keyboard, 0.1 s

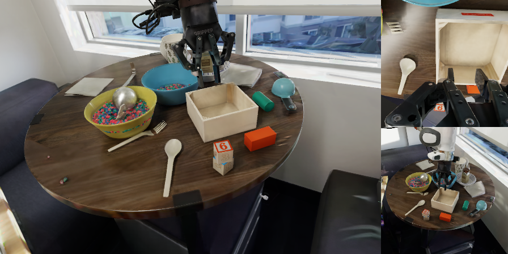R 17 246 484, 8 97 -25, 95 0 31, 36. Camera 362, -6 61 79, 100 10 0

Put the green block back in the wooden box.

> d13 f1 w4 i4 e1 j1 x1
